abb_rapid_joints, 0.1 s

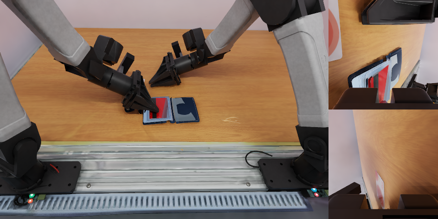R joints 27 134 73 16 -58 53, 329 46 16, -5 93 -37, -3 -37 -93, 12. L joints -28 101 33 16 48 -47, 192 38 29, 2 -84 -54, 3 -54 84, 0. Camera -196 31 425, 70 -3 -71, -3 -100 2
T_ROB_R: MoveAbsJ [27.1,134.3,73.4,15.9,-58.2,52.7], vmax, fine, tool0;
T_ROB_R: g_MoveTo 11.9;
T_ROB_L: MoveAbsJ [-28.0,101.5,33.1,15.6,47.5,-47.3], vmax, fine, tool0;
T_ROB_L: g_MoveTo 0.0;

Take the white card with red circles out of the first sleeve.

T_ROB_R: MoveAbsJ [27.2,133.4,73.1,16.1,-58.1,52.2], vmax, fine, tool0;
T_ROB_R: g_MoveTo 12.1;
T_ROB_L: MoveAbsJ [-27.8,101.8,32.3,15.2,46.4,-46.7], vmax, fine, tool0;
